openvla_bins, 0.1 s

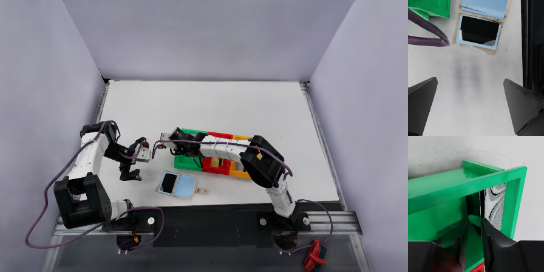R -54 32 1023, -21 -11 97, 17 -98 -7, 16. L -241 121 883, 67 41 62, -5 86 -52, 90. Camera 957, 1 -52 -86

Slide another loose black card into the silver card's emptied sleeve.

128 130 127 128 128 128 44 128 128 128 128 128 128 250
